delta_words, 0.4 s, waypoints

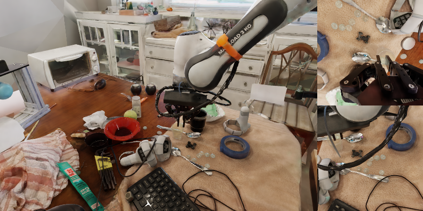R 90 446 597, -1 100 3, -98 -1 20, 18. Camera 538, 0 52 85, 100 0 0

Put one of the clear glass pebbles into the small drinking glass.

R left 13 up 1 away 8 tipnear 2 cw 2 close 18
